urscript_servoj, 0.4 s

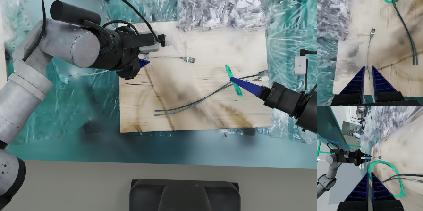R joints -18 -34 19 -58 -133 63 -130, 390 -129 83, 46 87 -17, 11 -25 -96, 9. L joints -56 36 -52 -58 86 58 152, 452 89 30, 6 -50 -87, -99 -13 1, 21. Camera 303 -9 856, 3 8 -100, 2 -100 -8
servoj([-0.3150, -0.5987, 0.3254, -1.0107, -2.3250, 1.1082, -2.2634]) # right
rq_move(232) # right
servoj([-0.9742, 0.6274, -0.9047, -1.0152, 1.5024, 1.0186, 2.6578]) # left
rq_move(202) # left

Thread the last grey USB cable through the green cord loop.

rq_move(255) # right
servoj([-0.9513, 0.6217, -0.9084, -1.0147, 1.4799, 0.9758, 2.6130]) # left
rq_move(200) # left
